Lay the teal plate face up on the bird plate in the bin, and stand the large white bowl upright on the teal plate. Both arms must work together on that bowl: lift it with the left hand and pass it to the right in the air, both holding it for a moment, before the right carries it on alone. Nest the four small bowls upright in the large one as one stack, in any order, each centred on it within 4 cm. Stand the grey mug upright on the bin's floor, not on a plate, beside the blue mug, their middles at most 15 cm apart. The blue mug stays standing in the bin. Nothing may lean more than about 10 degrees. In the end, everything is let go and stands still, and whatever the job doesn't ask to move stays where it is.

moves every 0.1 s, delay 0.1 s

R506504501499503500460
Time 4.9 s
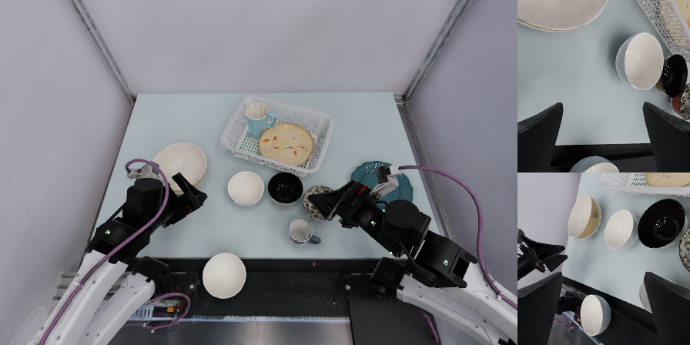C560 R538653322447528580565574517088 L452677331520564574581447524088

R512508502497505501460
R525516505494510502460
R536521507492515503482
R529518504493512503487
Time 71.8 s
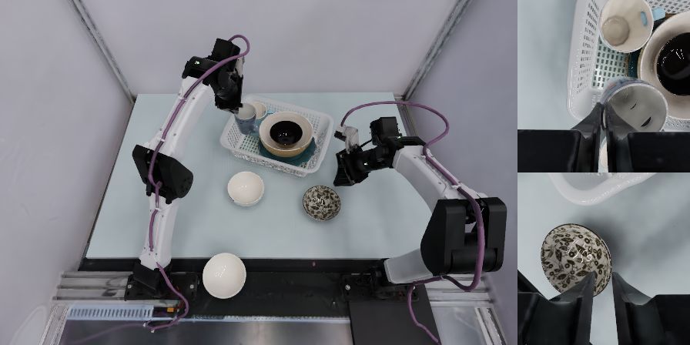C560 R558687354446579529574528561021 L481664404516583554598492483005

R498520498500500500509 L498535503
R498521500 L500532510503500497495
R497519503 L504526515507500495495
R497517505503501500500 L507523516508501495495
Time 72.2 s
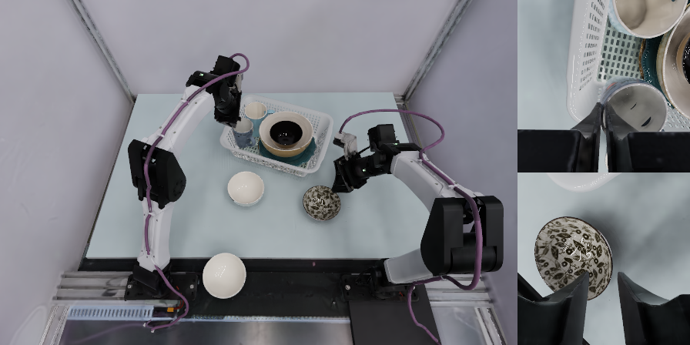C560 R558693351446580527574530560031 L478678401512587548599494485005

R497517506 L508520513507501495495
R496517506 L509516512507502495495
R496512506 L509506512506502495495
R496512506 L508505510506501496495
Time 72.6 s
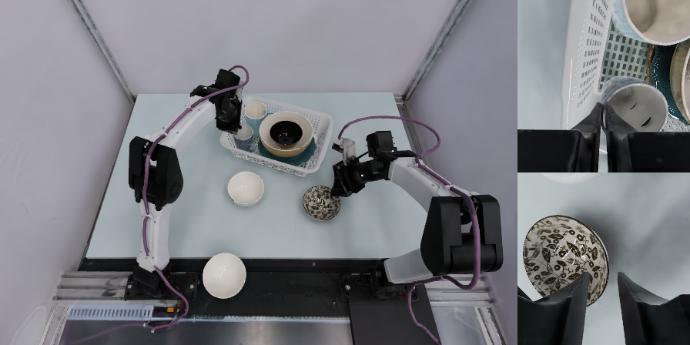C560 R558698351446579529574528561031 L478687402513586549599493485005

R496513505 L507504509505501496495
R496514503 L506506508504501497495
R497512502 L506508505503501498495
R497508503 L506506506503501497495
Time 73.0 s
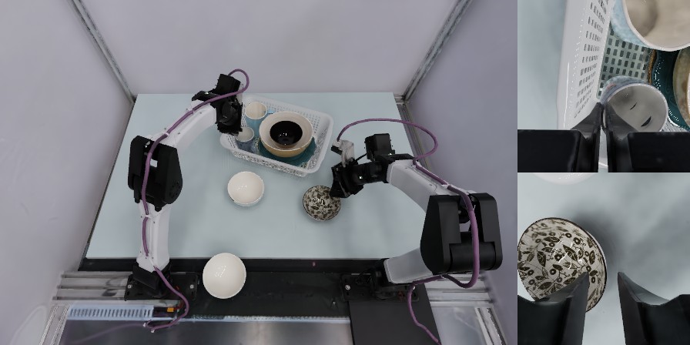C560 R558700351446578530574528562031 L479690403514585551599493485005

R498506504 L506507505503501498495
R498506503 L506506504502501498495
R498506502 L506505504502501498495
R498505502 L506505505502501498495
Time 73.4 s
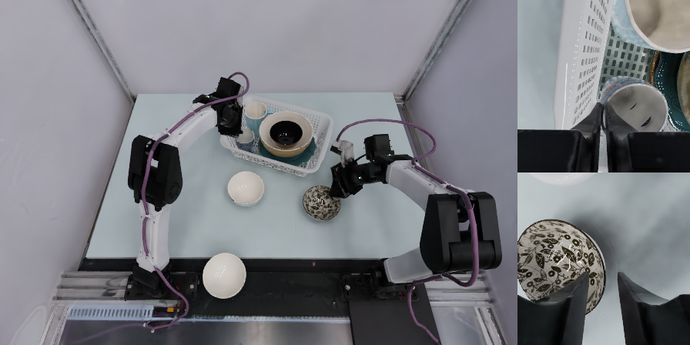C560 R558700351445578530574528562031 L479693403515584552599492485005

R499503501 L506508504
L506506503
L506505503
L505503503
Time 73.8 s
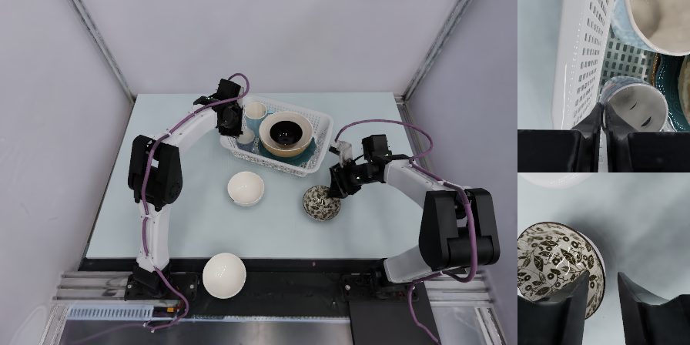C560 R557702352446579530574528561031 L479694404515584552599492485005

L505503503
L505503502
L505503502
L505503501
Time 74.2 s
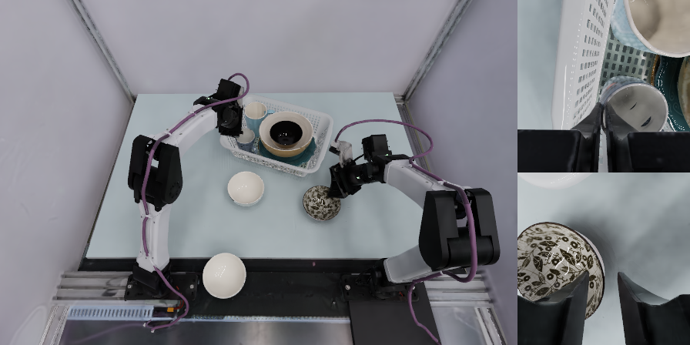C560 R557702352446579530575528560031 L479694404515583553598492485005

L504504501
L504504500
L503504499
L502505499
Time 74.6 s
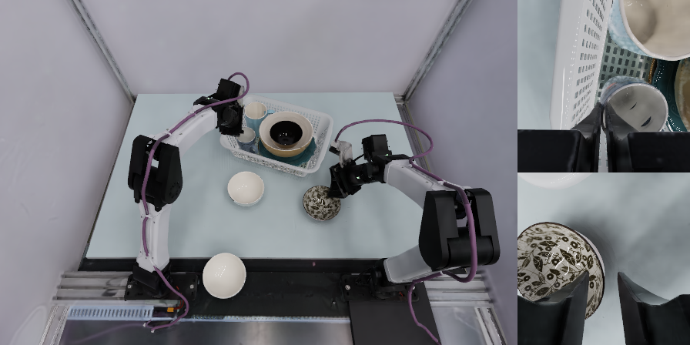C560 R557702352446579530575528560031 L480693405516583554598491484005

L501505499
L500505499
L500504499
L500504499
L500504499
L500504500
L499504500
L499503500
L500502500
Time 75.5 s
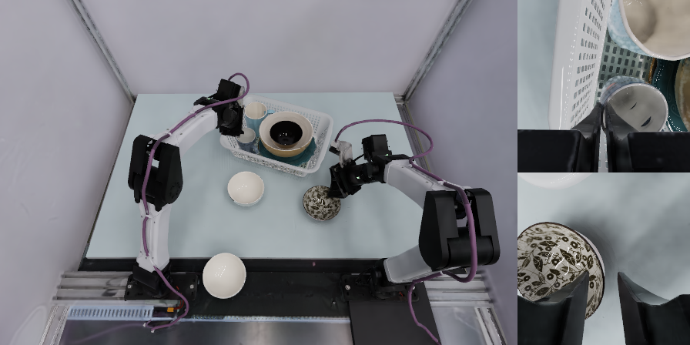C560 R557702352446579530575528560031 L480694404517583553598491484005

hold
hold
hold
R500499500500500500469 L500500500500500500514
R500499500500500500469 L500500500500500500511
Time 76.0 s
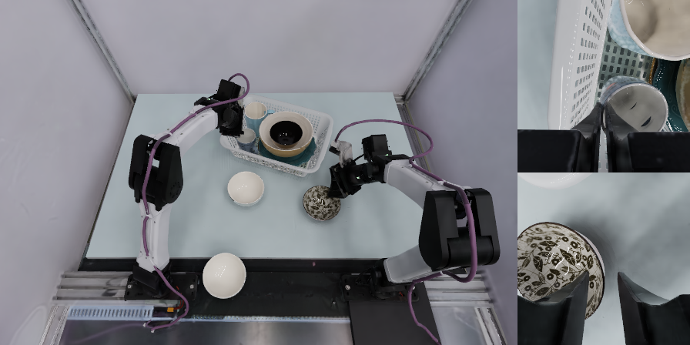C560 R557702352446579530575528560026 L480694404516583553598491484005

R500499500500500500479 L499500500500500500510
L499501499
L498501498
L499501497
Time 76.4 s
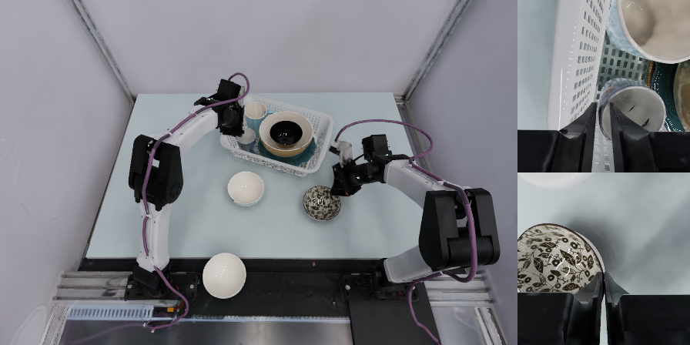C560 R557702352446579530575528560003 L481694405517582554598490484016

R500488500 L498491496
R500477500 L497481494
R500460501 L496467490
R499443504 L495455488
R498434506504501501498 L496454486
R498435502503502501498 L495455485502500499500
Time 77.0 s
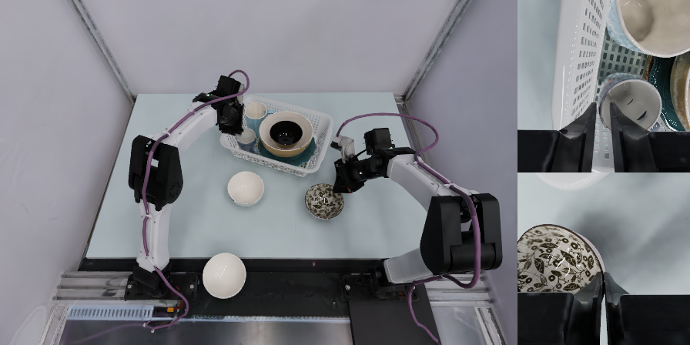C560 R558693352448580529575528560003 L480690404516584552598491484016

R498442496500503501498 L495458485
R498446494498505502498 L496463485503501499500
R497446495498506502498 L497467484503502499500
R497444496499507502498 L498470483503502499500
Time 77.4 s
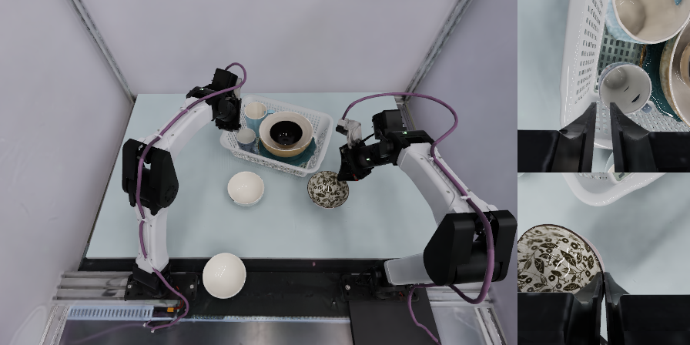C560 R558678353449580531576526559003 L479682401517583553598490484016

R497456496500506502498 L498476484502502499500
R494457504500507502498 L498483479503504499500
R492459511499509503498 L498488474504505498500
R489454520500509503498 L498490471505507498500
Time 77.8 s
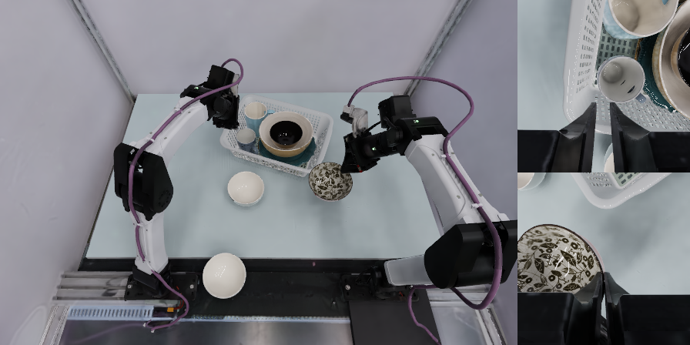C560 R557666353451580533579526555003 L478678398518582555598489483016

R486463532500510503498 L500485475509508497500
R484477538498510502498 L503482481512509496500
R482487542497511502498 L503484481512509495500
R482493546498510502498 L503490482512509495500
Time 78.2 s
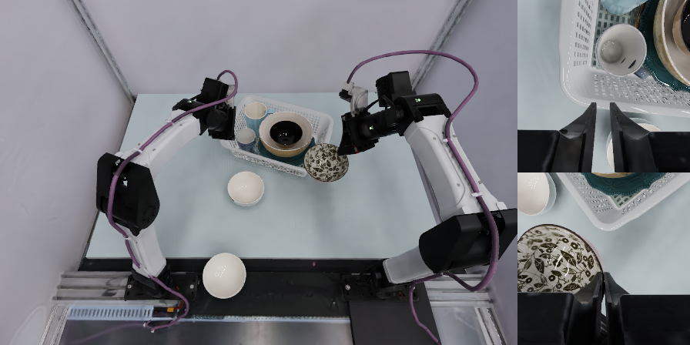C560 R553656361452580537582526551003 L476678388522580556597487479016

R483494549500510502498 L503494482512509496500
R483494550502510502498 L503496482513509496500
R487493539503508503498 L504493489511508497500
R486493540504508503498 L505492490511508496500
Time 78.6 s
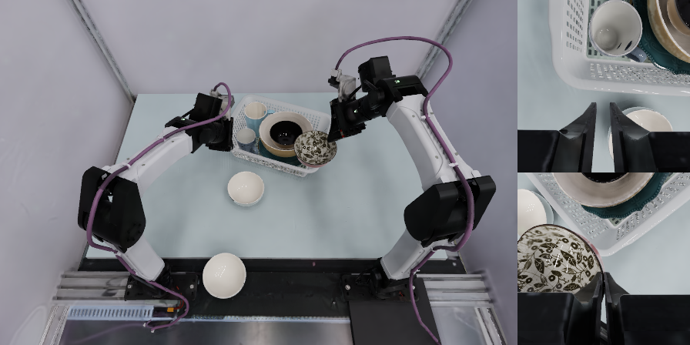C560 R549658373456582536586527544003 L476680381528576559595486473016

R485491544505508503498 L505493490512508496500
R481490553506508503498 L503499483511508496500
R484492543505506503498 L503496487510507497500
R485495541504507503498 L504494489511508497500
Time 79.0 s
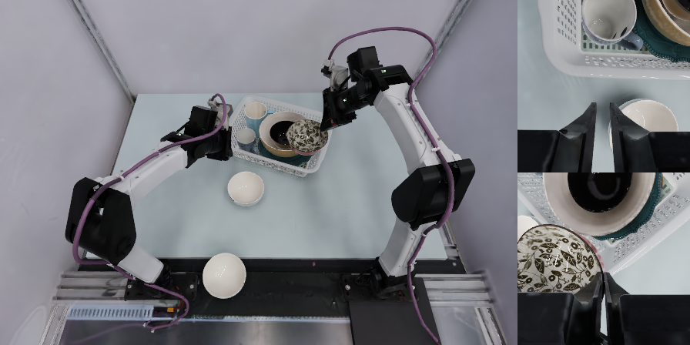C560 R545659384458582539588526539003 L475683376533572561593484468016

R486494541504507503498 L504495490512508496500
R483492550505508503498 L503501483511509496500
R485493539504506503498 L503498487509507497500
R487504532502505502498 L504494492510507497500
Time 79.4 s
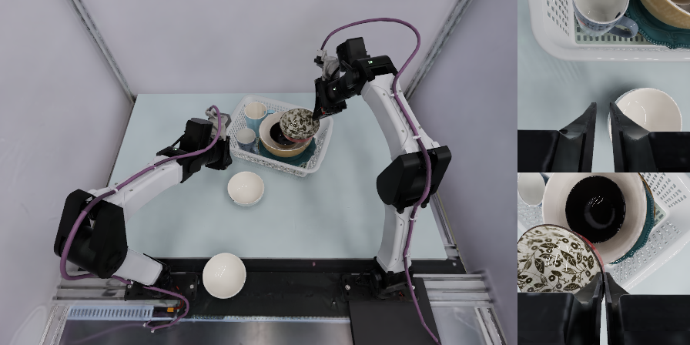C560 R541660396459581543590526536003 L475685371538568563591483463016

R490511524500505502498 L505492496510506497500
R490510526502504502498 L504496493509506498500
R490509527503504503498 L503496493508506499500
R492504523504504503498 L503494495507505499500
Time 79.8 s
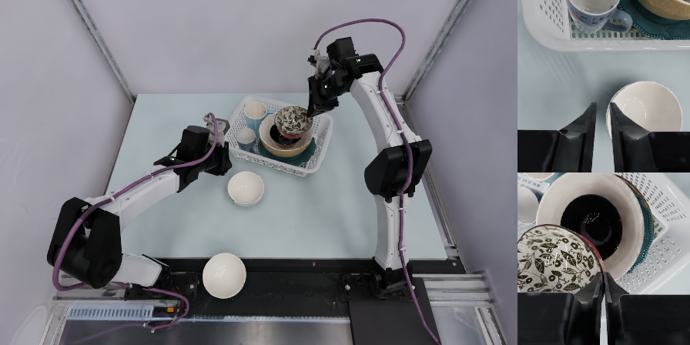C560 R538666402461582541591526533003 L475686368541564565590483460016

R493500520505503503498 L504494495507505499500
R493496520506503504498 L503495495506505499500
R492495520507502504498 L503497494506505499500
R492496521508502504498 L503496495506504499500
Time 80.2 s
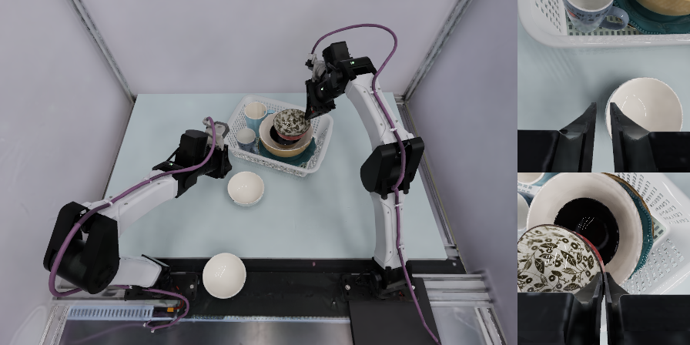C560 R538670404462584540591526531003 L475686367543562566589483457016

R492496520508502504498 L503496495506504499500
R492497520507502504498 L503495495506504499500
R493501518506502503498 L503495495506504499500
R494503515504502503498 L503495496505504500500
